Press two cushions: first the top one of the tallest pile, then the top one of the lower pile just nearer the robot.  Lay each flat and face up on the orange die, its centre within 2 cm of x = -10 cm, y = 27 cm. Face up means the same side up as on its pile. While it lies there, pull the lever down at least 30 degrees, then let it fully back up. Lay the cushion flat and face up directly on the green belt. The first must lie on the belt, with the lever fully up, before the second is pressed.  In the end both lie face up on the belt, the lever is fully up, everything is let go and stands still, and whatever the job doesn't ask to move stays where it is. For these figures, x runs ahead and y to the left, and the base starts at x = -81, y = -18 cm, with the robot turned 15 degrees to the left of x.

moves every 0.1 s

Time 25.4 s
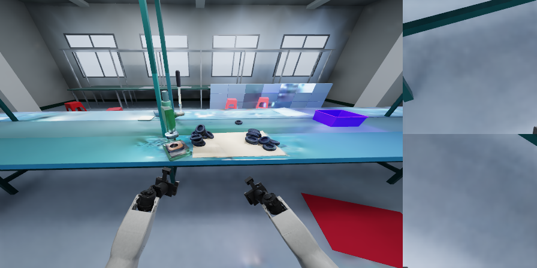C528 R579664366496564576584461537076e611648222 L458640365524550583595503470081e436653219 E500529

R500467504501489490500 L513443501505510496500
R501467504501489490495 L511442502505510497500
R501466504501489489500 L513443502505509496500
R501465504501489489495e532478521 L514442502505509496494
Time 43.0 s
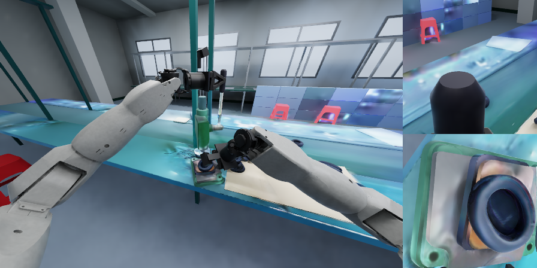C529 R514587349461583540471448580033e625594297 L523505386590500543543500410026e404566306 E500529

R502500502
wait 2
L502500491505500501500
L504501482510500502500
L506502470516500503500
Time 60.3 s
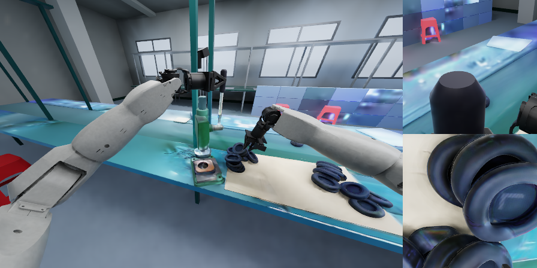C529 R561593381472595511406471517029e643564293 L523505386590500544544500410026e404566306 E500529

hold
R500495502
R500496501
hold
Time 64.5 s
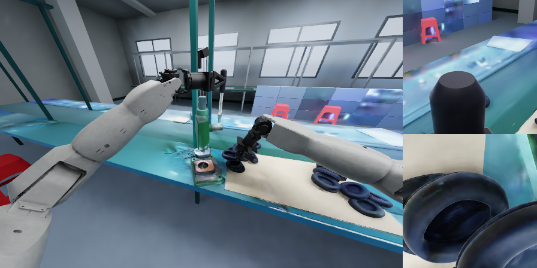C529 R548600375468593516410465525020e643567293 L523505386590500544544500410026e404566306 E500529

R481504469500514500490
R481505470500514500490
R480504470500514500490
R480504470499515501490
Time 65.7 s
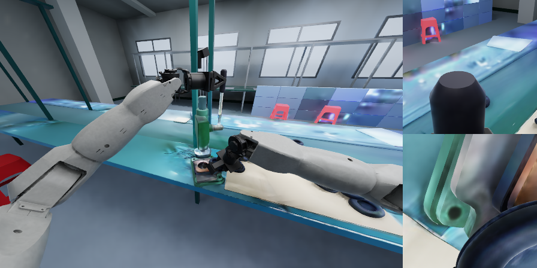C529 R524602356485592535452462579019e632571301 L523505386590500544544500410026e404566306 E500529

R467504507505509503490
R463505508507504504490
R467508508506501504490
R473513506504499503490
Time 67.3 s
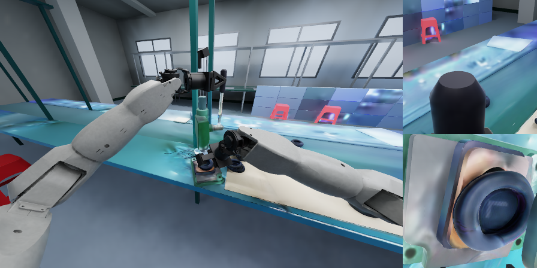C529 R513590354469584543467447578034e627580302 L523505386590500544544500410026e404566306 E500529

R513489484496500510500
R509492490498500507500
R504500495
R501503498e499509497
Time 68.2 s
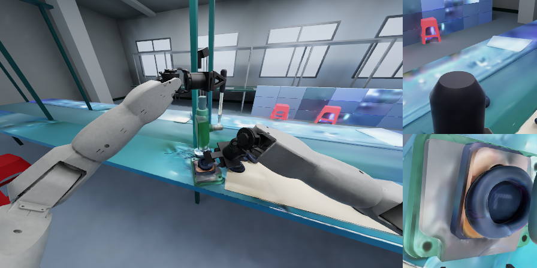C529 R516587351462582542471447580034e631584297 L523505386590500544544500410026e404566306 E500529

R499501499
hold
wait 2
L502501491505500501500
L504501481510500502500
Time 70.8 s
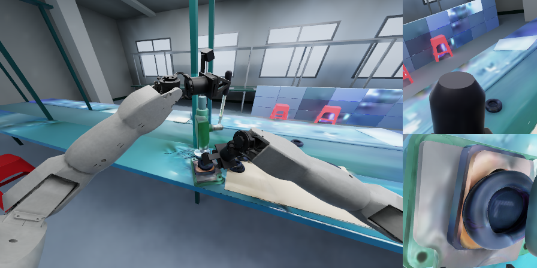C529 R515590353461582541471447579034e628590297 L525506375590495543543521412026e402571303 E500529

R500503502 L497498517490500498500
R500504502 L496498519489500498500
R500503501 L498499510494500499500
R499503502 L499500508496500499514
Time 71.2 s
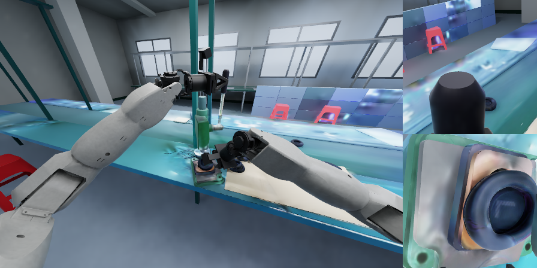C529 R515591353461583541471447580034e628590297 L524505380590497544544511411027e404570305 E500529

R499503503 L498500508495500499509
R499503503 L498500510495500499505
R500503502 L500499508496501499500
R500503501 L501499502497501499500
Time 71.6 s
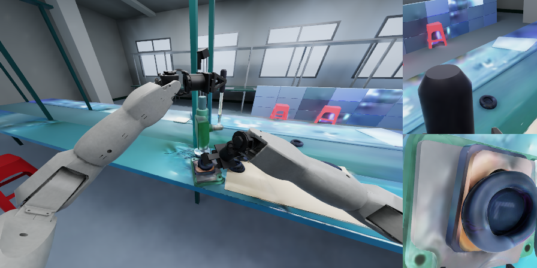C529 R514592354461583541471447580034e627591297 L523505385589499545545506411035e405570306 E500529

R500503502e495506500 L502499501497501500517
R499504503e494507500 L501499504497501500518
R498505502499500499500 L500499506496501499512
R499503501 L499500506497500499500
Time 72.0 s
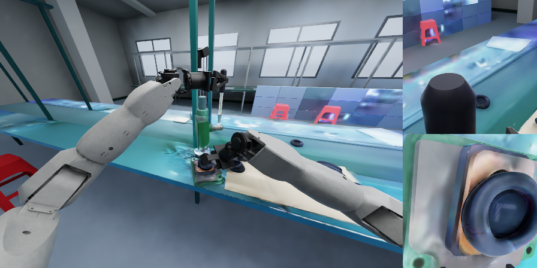C529 R514593355462583541471447580034e626592297 L523505385590500543543502410051e406569307 E500529

L499501503
Le498496499
hold
hold
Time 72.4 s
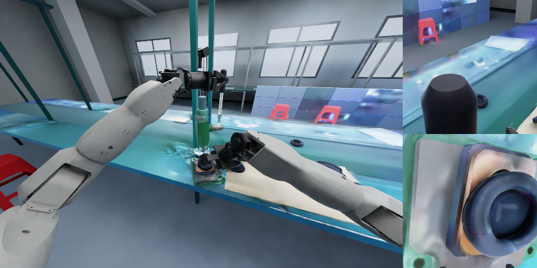C529 R514593355462583541471448580034e626592297 L524505385590500543543501410051e406569307 E500529

hold
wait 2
R496509503501502501500
R491518506502505501500
R487527508501505501500
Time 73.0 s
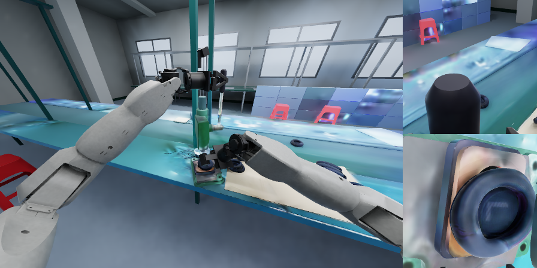C529 R512596358463582545474445579034e624594297 L523505386590500543543501410051e406569307 E500529

R485534506500504500500
R487529508e482526495
R489524509e482525495
R490520506
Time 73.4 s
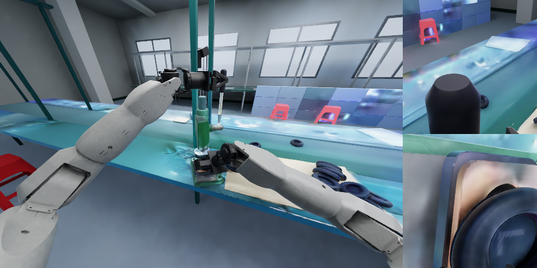C529 R508606362465581547477444580034e619602296 L523505386590500543543501410051e406569307 E500529

R493517504
R497509502499500501476
R498504500499500501475e496507497
R499502499500500500486
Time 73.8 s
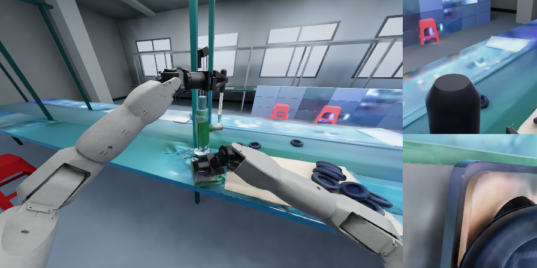C529 R507609362465582545476445580020e617604295 L523505386590500543543501410051e406569307 E500529

R499502500500500500491
R499502500500500500491
R499501500500500500491
R501494497
R502487494
R503484491
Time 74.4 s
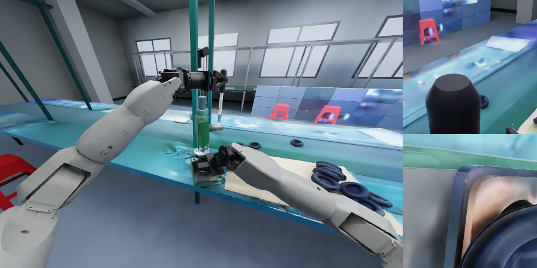C529 R506607360464582545476446580019e617604296 L523505386590500543543501410051e406569307 E500529

R503481490e500500500
R504487495e499503499
R502495499
R498505496
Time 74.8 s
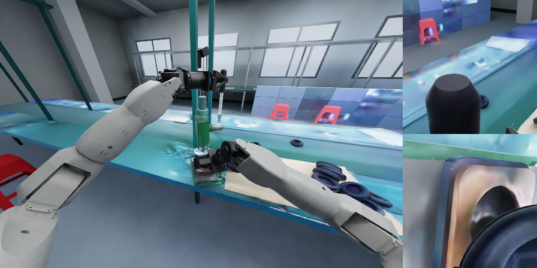C529 R508602360465581547477444580019e617603296 L523505386590500543543501410051e406569307 E500529

R499504496
R499501497
R500500499
hold
R512500496500501500490
R524499493500502500490
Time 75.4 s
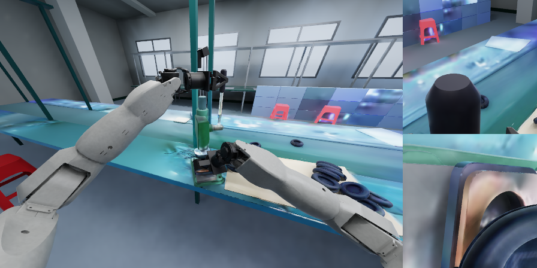C529 R508602358464581546476444580019e618604295 L523505386590500543543501410051e406569307 E500529

R536499491499504500490
R543498494499505500490
R543499496499505499490
R541500497499505499490e526500478
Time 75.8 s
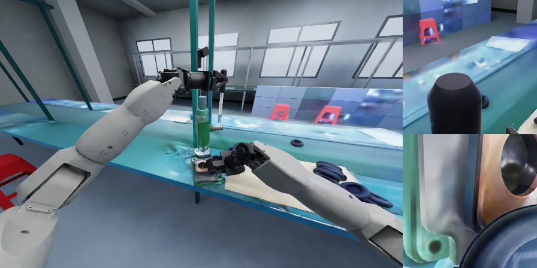C529 R523601355467582547481445582019e629603288 L523505386590500543543501410051e406568307 E500529

R541500501498505499490e523501479 Le496494499
R540500503498504499490 Le496494499
R539501507499504499490
R540499511499504499490 L499497500
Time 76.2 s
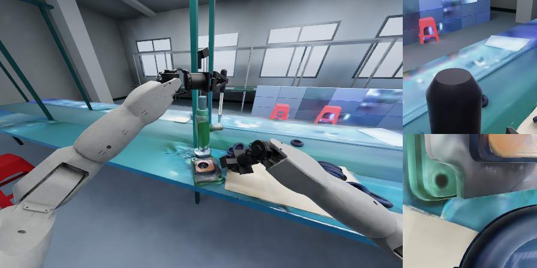C529 R537600357469583547485447584019e637602281 L523505386590500543543501410051e405567306 E500529

R539500514499505499490
R539500517499505499490
R538499517499505500490
R538499517499505500490
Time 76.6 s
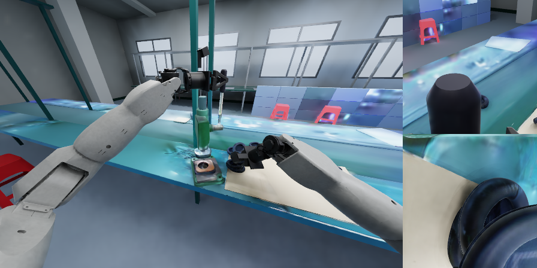C529 R551599363472584547490449585019e642600276 L523504386590500543543501410051e405567306 E500529

R538499517499505499490
R537500516499504499490
R537499517499504499490
R538499518499505499490 Le496495499
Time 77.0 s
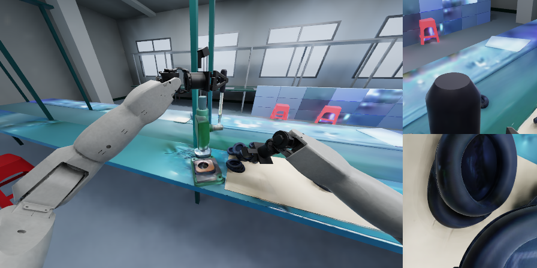C529 R564599369475585547494450587019e646597273 L524505386590500543543501410051e405567306 E500529

R537500519499505499490 Le496495499
R537499519499505500490 L499498500
R536500520499505500490 L499498500
R536501520499505500490
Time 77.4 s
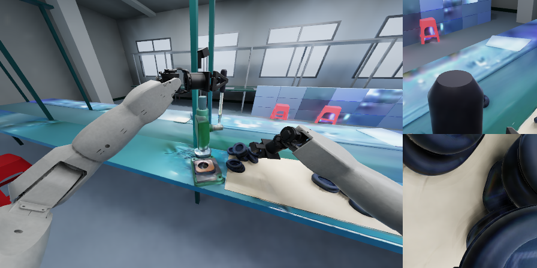C529 R578599376478586547499452588019e649595272 L523505386590500543543501410051e404566306 E500529

R535501520500505499490
R534500521500505499490
R534501522499504499490
R534500524499504500490e503490503
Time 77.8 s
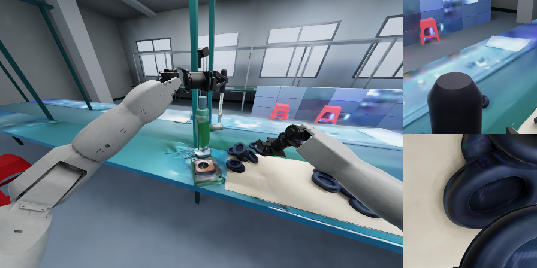C529 R590601384481587546504454589019e650594272 L523505386590500543543501410051e404566306 E500529

R533498524500505500490e502490505
R533498524500505499490
R533500524500505499490
R532501525500505500490
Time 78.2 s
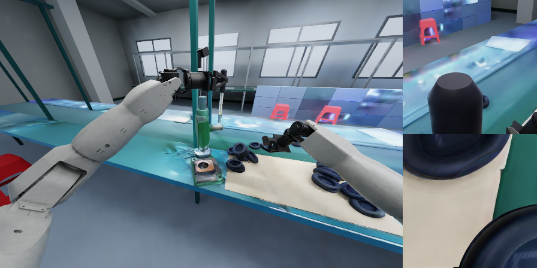C529 R603602393484587546510455589019e650591274 L523505386590500543543501410051e404566306 E500529

R530501525500504500490
R529502524500504500490
R528505525500504500490
R527508525500504500490
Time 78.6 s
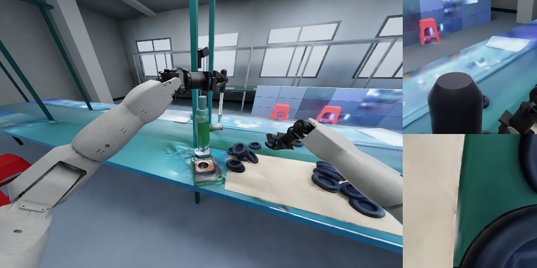C529 R615604402486588546514456588019e647590277 L523505386590500543543501410051e404566306 E500529

R523514525499504499490
R519518524499503500490
R515521524500502500490
R514524522500502500490
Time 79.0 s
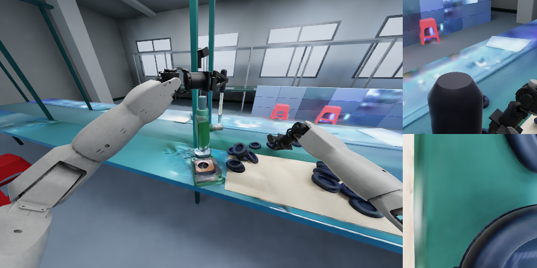C529 R623612411489588546518457588019e643591282 L523505386590500543543501410051e404566306 E500529

R510522516
R505519511
R502515508
R502515506
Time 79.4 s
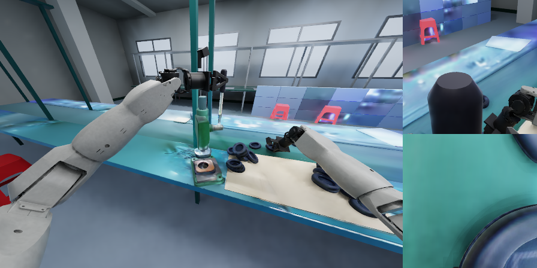C529 R625619415489588546519457588019e640593284 L523505386590500543543501410051e404566306 E500529

R502509504500501500514
R501502504500501500512
R501493500500500499508 L496494498
R502487496 L492487496
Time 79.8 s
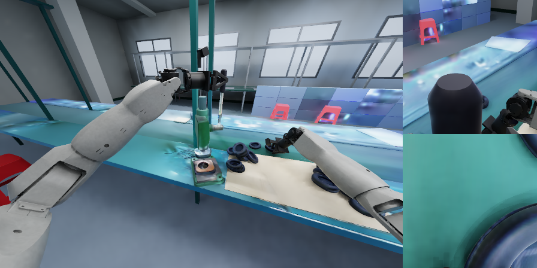C529 R625621415489588545519457588030e639593285 L523504386590500543543501410051e404565306 E500529

R504475491 L485475493
R507467488 L480466491
R510460486 L475458489
R510456486 L473457489
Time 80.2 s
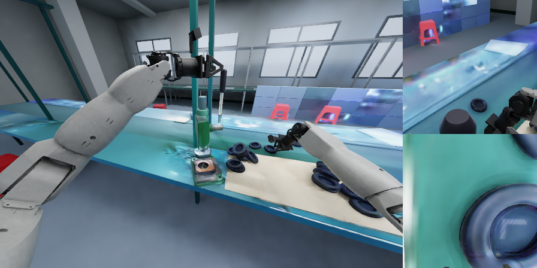C529 R625611410489589545518458589030e643590283 L516492382590500543543501410051e401560305 E500529

R508464489 L478467492e488476493
R506474492 L485477495e489479494
R504487496 L492488498
R502495498 L496495500
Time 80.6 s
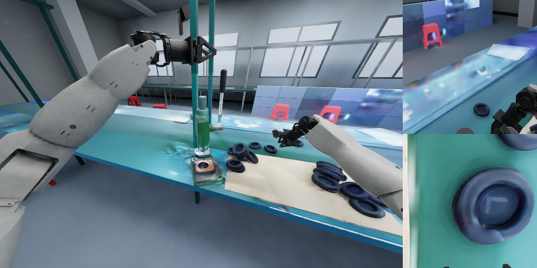C529 R627602408490588546518456588030e646587281 L510482380590499544544502410051e397553303 E500529

R501498500
L501502500
L501502500
hold
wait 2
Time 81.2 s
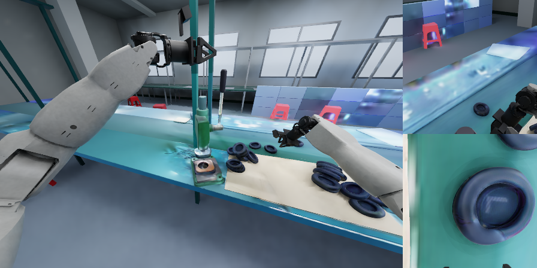C529 R627602408490588546518456588030e646587281 L510483380590499544544501410051e397553303 E500529

hold
hold
hold
hold
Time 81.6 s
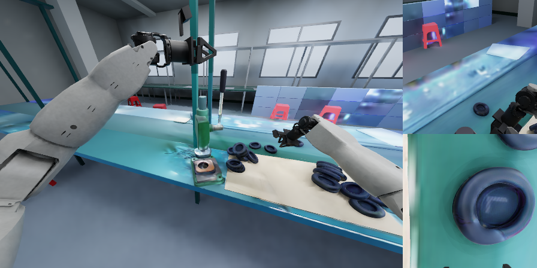C529 R627602408490588546518456588030e646587281 L510483380590500543543501410051e397553303 E500529

hold
hold
hold
hold
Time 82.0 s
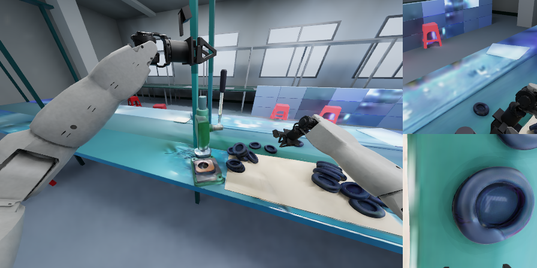C529 R627602408490588546518456588030e646587281 L510483380590500543543501410051e397553303 E500529

hold
hold
hold
hold
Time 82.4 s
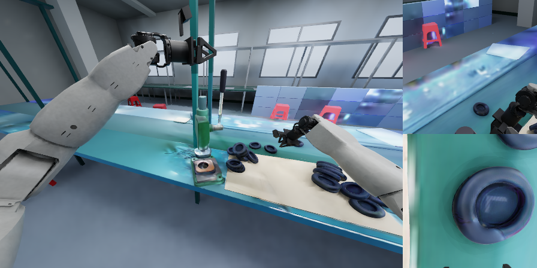C529 R627602408490588546518456588030e646587281 L510483380590500543543501410051e397553303 E500529

done
